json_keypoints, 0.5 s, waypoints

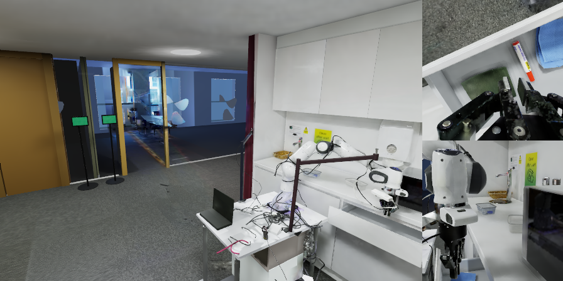R 309 -625 15, 0 0 -100, 35 94 0, 17. Camera -1462 -1264 862, 47 85 -22, 87 -49 0
{"arm": {"points": [308.8, -625.7, 135.3, 302.2, -642.9, 15.3, 315.4, -607.8, 15.4]}}

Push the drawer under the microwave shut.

{"arm": {"points": [162.1, -597.6, 101.7, 214.3, -615.0, -6.5, 215.5, -578.0, -5.6]}}
